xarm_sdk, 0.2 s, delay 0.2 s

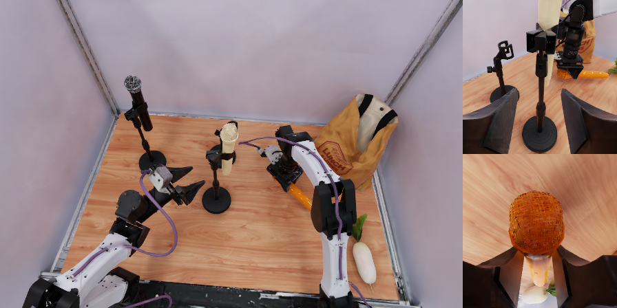R 406 -193 61, 2 4 -100, 74 -67 -2, 36. L 302 126 266, 69 -70 16, -71 -70 1, 56. Camera -102 1 1002, 56 2 -83, 8 -100 2
right.set_servo_cartesian([405.6, -193.4, 61.4, -179.1, -2.7, 48.1])
right.set_gripper_position(334)
left.set_servo_cartesian([301.8, 125.8, 265.8, 5.2, -80.7, 129.3])
left.set_gripper_position(520)

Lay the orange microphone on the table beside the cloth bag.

right.set_servo_cartesian([405.0, -193.2, 64.6, -179.4, -3.1, 47.9])
right.set_gripper_position(162)
left.set_servo_cartesian([301.9, 125.9, 262.1, 7.9, -81.3, 126.2])
